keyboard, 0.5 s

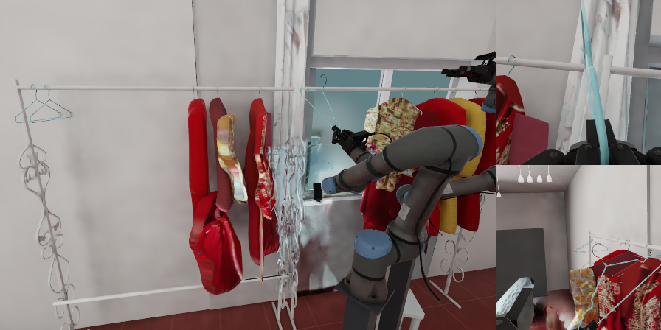R 918 -118 1133, -99 -14 1, 1 3 100, 87. L 433 151 1160, -35 -51 79, 94 -18 30, 5. Camera 1781, 0 28 96, 100 0 0

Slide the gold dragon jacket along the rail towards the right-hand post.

L> d104 f22 s3 k3 e14 l5 x5
